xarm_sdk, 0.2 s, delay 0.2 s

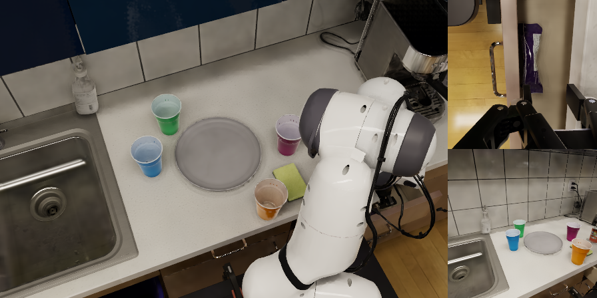R 266 -385 139, 0 0 -100, 100 0 0, 42. Camera -188 245 1427, 50 -19 -85, -35 -94 0
arm.set_servo_cartesian([265.7, -384.7, 139.4, 180.0, -0.2, 89.9])
arm.set_gripper_position(409)

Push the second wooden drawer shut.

arm.set_servo_cartesian([263.1, -385.0, 141.3, 179.5, -0.3, 90.1])
arm.set_gripper_position(375)
